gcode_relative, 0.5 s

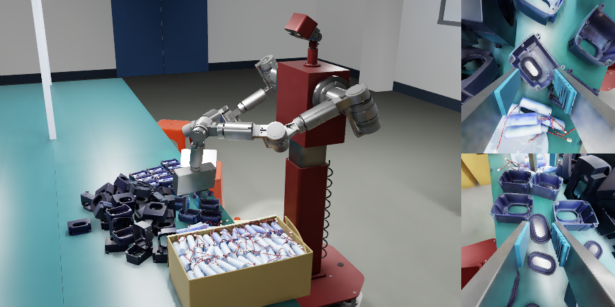R 475 -10 55, 28 71 -65, 94 -35 2, 28. L 541 147 61, 4 -25 -97, -99 -16 1, 42. Camera 943 1681 840, -32 -88 -34, -94 34 0

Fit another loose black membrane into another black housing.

T1 G91 G1 X-9.9 Y-1.6 Z-6.2 A-0.3 B0.1 C16.7 S21.7
T2 G91 G1 X0.0 Y0.0 Z0.0 A0.0 B0.0 C0.0 S42.5
